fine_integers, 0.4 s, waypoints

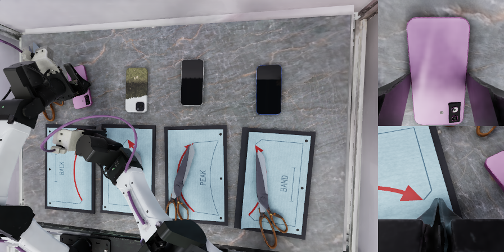R 403 286 24, 24 92 -31, 97 -25 0, 0. L 571 322 19, 51 12 -85, 23 -97 0, 72. Camera 456 -199 681, -3 19 -98, 1 -98 -19
40313,28553,2448,-16525,-12778,-11937,0,57078,32204,1873,-29439,-3392,-8371,7152

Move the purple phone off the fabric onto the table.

40215,28516,2169,-16720,-12814,-11777,0,57916,32403,2235,-29064,-3756,-9112,5520
